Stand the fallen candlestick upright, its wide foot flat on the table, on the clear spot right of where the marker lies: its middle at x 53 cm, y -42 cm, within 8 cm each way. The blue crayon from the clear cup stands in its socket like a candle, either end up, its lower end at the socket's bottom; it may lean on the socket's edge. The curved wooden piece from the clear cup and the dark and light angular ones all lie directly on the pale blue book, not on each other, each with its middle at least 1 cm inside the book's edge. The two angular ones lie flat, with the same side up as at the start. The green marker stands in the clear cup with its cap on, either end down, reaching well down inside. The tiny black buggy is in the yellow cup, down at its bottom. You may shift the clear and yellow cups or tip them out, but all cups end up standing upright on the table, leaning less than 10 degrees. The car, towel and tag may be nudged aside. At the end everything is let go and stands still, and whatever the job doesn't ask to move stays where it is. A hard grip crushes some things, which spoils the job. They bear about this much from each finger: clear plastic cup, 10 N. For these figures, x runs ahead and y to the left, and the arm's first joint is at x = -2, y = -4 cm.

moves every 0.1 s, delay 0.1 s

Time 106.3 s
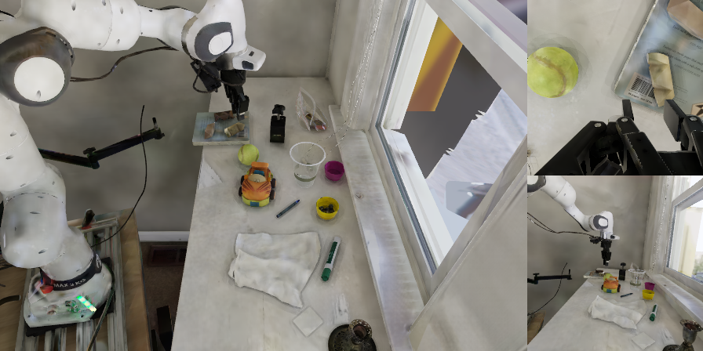C545 R482655470505600503462499593036e398564382

R518473435515567498489
R519478434517569497489
R520486435520570498492
R520492436521571498500
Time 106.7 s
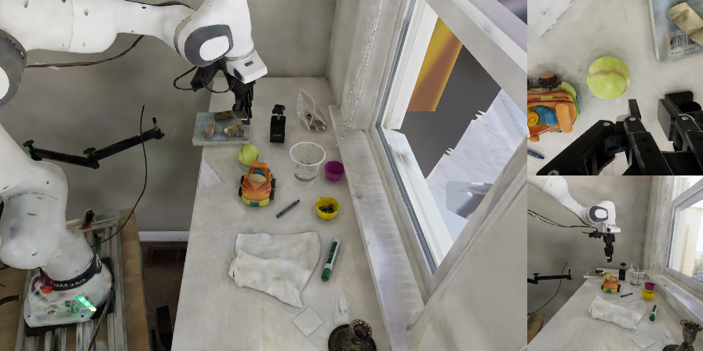C545 R491646448511599510536486592025e386561375

R521499436523571500500
R521504436524571501500
R522511436526570503500
R523516436527569504500
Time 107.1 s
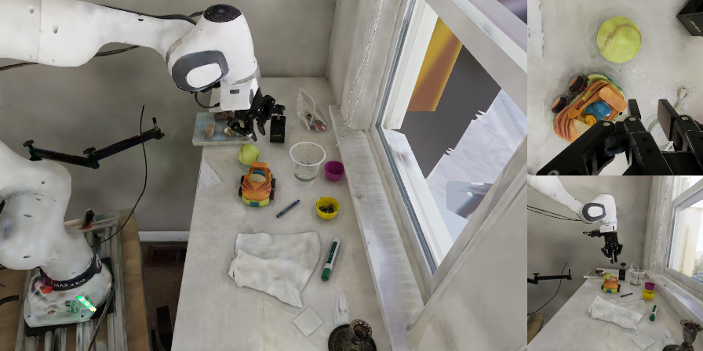C545 R499646429520596519587474541025e377561373

R524524436529568506500
R524529437529567507500
R523536442528561507500
R522541448526555507500
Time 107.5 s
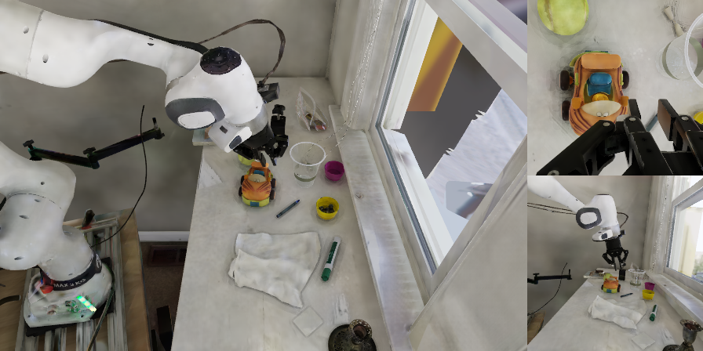C545 R506654410528592528594481471025e377561372

R520541459522545506500
R518540466519537505500
R516530476514527503500
R514522482510520502500
